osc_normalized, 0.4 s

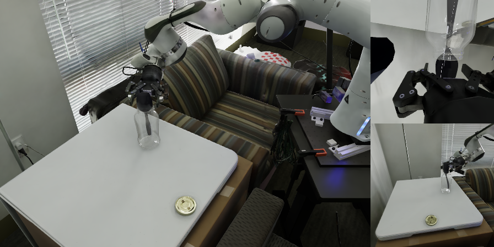R 730 -9 197, 10 98 -16, -100 10 0, 88. Camera 594 775 760, 0 -77 -63, -100 0 0

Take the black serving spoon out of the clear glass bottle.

[0.002, 0.001, -0.001, 0.000, 0.000, 0.000, -0.99]
